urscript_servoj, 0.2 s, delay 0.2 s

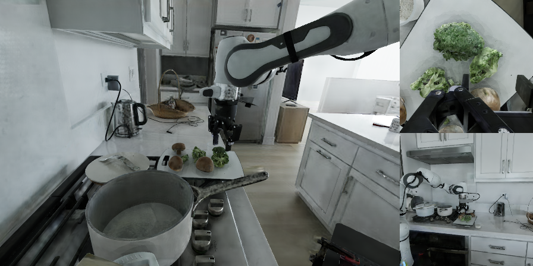R joints 10 4 -5 -110 1 114 -74, 572 54 129, -1 1 -100, -98 21 1, 59. Camera 225 584 408, 61 -71 -35, -75 -66 5
servoj([0.1798, 0.0726, -0.0894, -1.9209, 0.0154, 1.9856, -1.2986])
rq_move(82)

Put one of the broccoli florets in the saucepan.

servoj([0.1815, 0.0842, -0.0890, -1.9144, 0.0091, 1.9956, -1.2744])
rq_move(81)
